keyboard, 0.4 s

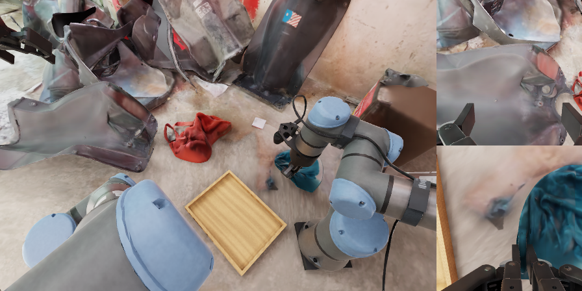R 258 662 330, 0 100 -1, 77 0 64, 9. L -427 330 455, -2 89 46, 100 0 3, 87. Camera 755, 2 83 55, 100 -2 0

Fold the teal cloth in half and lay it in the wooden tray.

R> a11 r17 s8 x9
